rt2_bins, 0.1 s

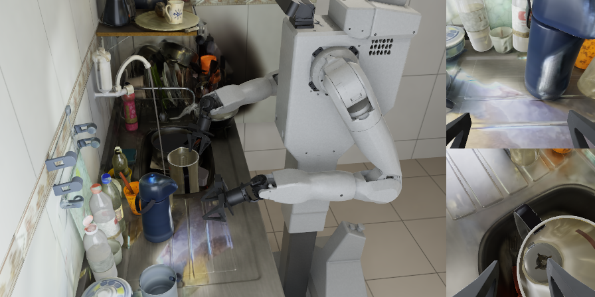R 455 -167 136, 34 56 -76, 86 -51 1, 45. L 441 238 172, 92 -1 -39, -2 -100 -1, 89. Camera 491 1336 1174, -9 -82 -56, -99 10 0

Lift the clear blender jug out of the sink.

0 128 129 127 128 128 128 127 128 128 128 128 128 128 2
